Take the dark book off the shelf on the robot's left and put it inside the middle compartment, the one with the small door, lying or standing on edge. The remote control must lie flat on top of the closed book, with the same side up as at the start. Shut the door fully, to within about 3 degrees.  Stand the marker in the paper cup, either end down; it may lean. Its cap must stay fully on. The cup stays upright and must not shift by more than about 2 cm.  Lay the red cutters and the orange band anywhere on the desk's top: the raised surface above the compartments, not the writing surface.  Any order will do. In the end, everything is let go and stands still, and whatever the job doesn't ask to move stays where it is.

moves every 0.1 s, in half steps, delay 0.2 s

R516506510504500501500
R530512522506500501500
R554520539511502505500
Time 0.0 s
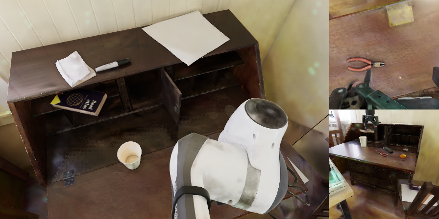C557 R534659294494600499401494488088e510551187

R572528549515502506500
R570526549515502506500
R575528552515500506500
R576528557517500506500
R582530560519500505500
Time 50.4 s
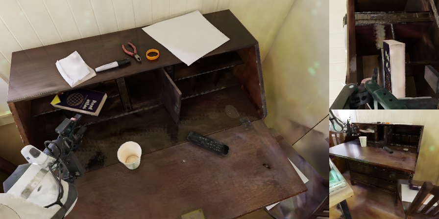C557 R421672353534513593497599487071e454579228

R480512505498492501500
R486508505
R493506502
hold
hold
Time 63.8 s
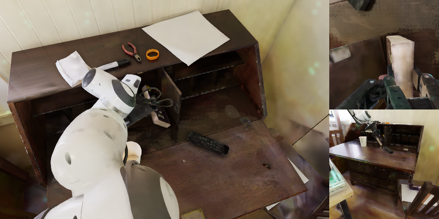C557 R489692372553583516420556477030e477585256

R499506498
R499506498
R499506498
R499506498
R499506498
R499506498
R499504498
R499504498
R499504498
R499504498
R499504498
R499504498
R499504498
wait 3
R491514496500500502515
R481522495500498502515
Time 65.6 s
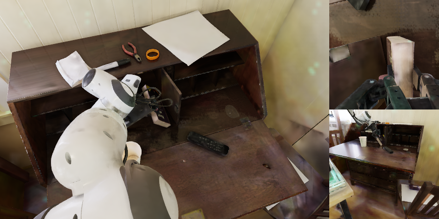C557 R489692372554583516420556477030e477586256

R475534494499498504529
R476538496500496502522
R484528504501496502523
R491520512504498501514
R492512516506498501507
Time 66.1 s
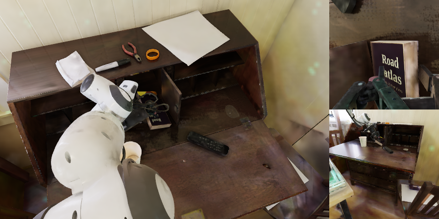C557 R484701369552584513420554473062e476588258

R491510518505498503500
R489510518505500503500
R490510516505500503500
R486502515506500501500
R482494514508500502500
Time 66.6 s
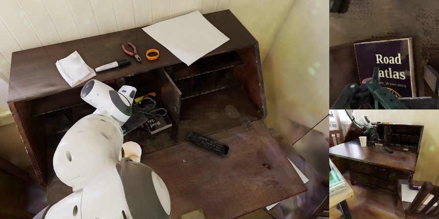C557 R482707368551585513420552472069e475591259

R477488511508500500500
R472488505508500500500
R470484503506500500500
R469480500506500500500
R471460501
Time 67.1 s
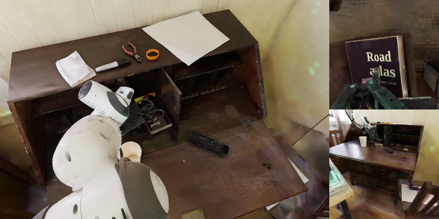C557 R478707368550586514419552472069e474592259

R475438500
R487440501505502497500
R497444497
R505454495
R508460494
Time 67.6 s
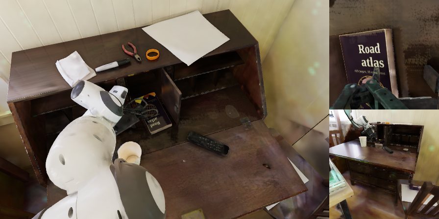C557 R473705369549586515419551472069e473591258

R508464494
R508464494
R507466496
R507474496
R507486496
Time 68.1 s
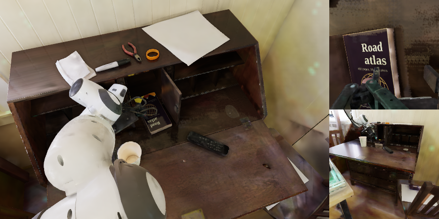C557 R473702369549586515419552473069e473590258

R508498494
R505504495
R504504499
hold
R500500506
